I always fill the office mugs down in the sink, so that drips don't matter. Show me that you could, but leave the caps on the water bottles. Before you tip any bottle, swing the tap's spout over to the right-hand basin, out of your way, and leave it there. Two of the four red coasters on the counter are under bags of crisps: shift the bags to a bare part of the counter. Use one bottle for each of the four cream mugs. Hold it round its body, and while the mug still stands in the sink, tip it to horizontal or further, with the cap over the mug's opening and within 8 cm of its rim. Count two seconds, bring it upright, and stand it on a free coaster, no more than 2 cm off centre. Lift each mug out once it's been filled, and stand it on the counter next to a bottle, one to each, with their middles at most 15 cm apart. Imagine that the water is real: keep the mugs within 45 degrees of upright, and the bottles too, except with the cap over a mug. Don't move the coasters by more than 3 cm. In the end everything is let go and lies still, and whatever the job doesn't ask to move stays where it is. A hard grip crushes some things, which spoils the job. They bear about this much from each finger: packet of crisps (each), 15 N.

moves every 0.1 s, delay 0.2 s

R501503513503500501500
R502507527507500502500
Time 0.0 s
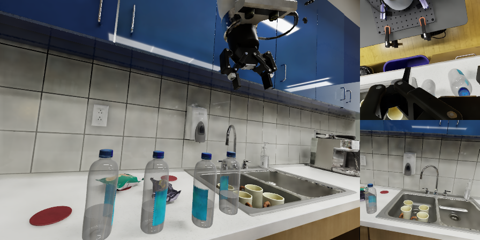C496 R543475339519597484404515477087e609416262

R505513549512500504500
R509519566516500505500
R513524578518499506500
R516527583520499506500
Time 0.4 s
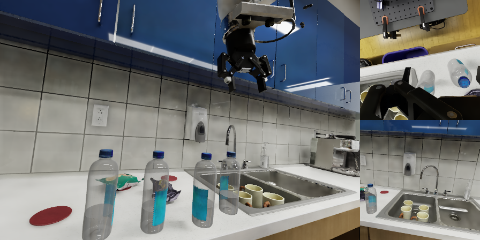C496 R542476347516598492403514479087e609415263

R517528584520500505491
R517528583520500505491
R516528582519500505485
R516529583519500505491
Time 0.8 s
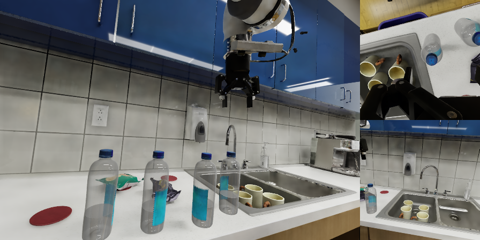C496 R545483372508599511402510483081e607415266

R516530583519501504484
R517530583519501504491
R516530583518502503484
R515530583518502503491
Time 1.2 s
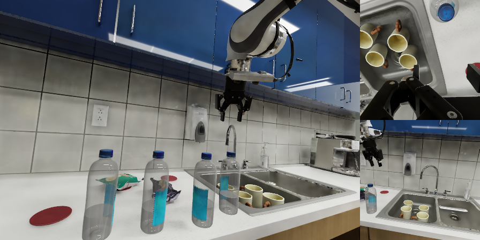C496 R548491397503595531401507486063e604413273

R514530583517503503484
R512530584517503504491
R511528586515504504485
R510525589514504504491
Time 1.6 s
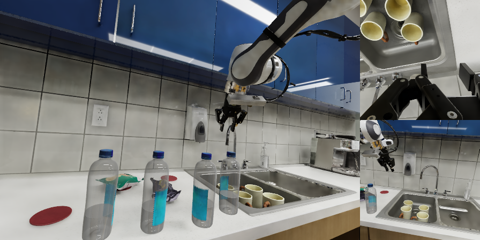C496 R553500421500588548401506489045e600412287

R508523592513503504485
R507522595512503504492
R506521596510502504487
R506520598509502503493
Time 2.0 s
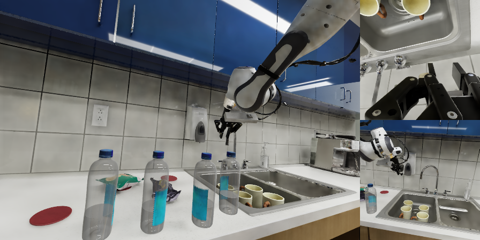C496 R557508444499580560400504493027e597415307

R505517599508501503488
R504516600507501502493
R508513594505501502490
R513511589504500501495
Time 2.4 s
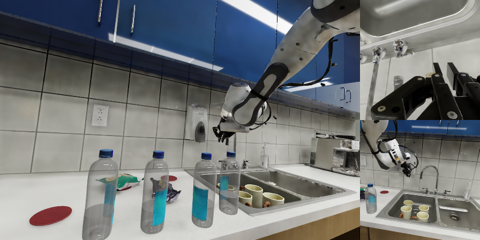C496 R559514469498576565400501496012e596423328

R528507567502499501493
R540504547
R548501522500497500500
R551497503500495499500
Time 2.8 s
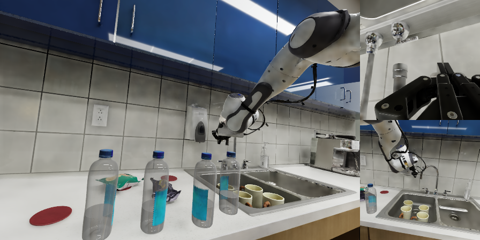C496 R565518491497573568400499497003e598435344

R549495489500492500500
R553495481500491499500
R566495480501492498499
R575495481501492497499
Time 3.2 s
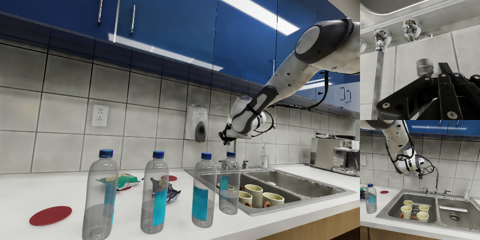C496 R575519493493573568400498492001e605437346

R580495487501493497499
R500500500500500500499
hold
R498500501
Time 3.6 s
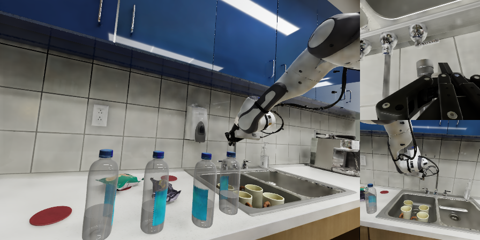C496 R581519489489574567401496487001e612435343

R498499502
R500498502
R501498502
R501498502
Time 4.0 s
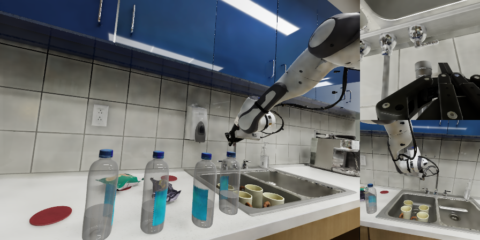C496 R581520489489574566401497487001e612435343

R501498502
R500498501
R500498501
R500498501
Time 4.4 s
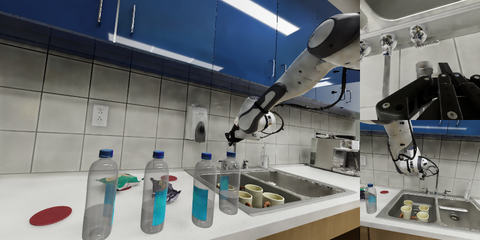C496 R581520489489574566401497487001e611435343

hold
hold
R506494495503501498499
R511490490505503497499
R522488486506501497499
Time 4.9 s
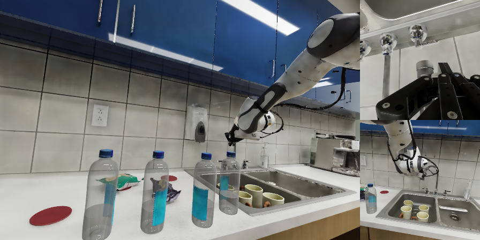C496 R581520489489574567401496488001e611435343

R533488483506500497499
R542490480505498497499
R547494479505496497499
R550496480505494497499
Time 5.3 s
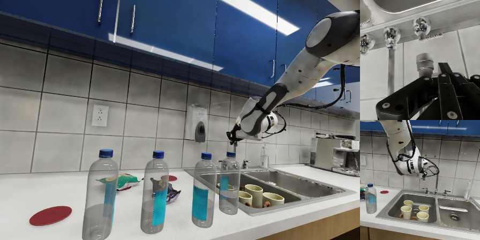C496 R585517489490569571401497490001e610433342

R550497482505493497499
R549498485504493497499
R546500488503492498499
R543503494502491498499
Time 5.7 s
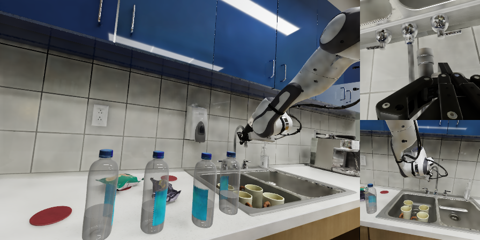C496 R600515486489565575401498488001e619432338

R542504499501491499499
R543504505500491499499
R543503511500491499499
R543500519500491499499
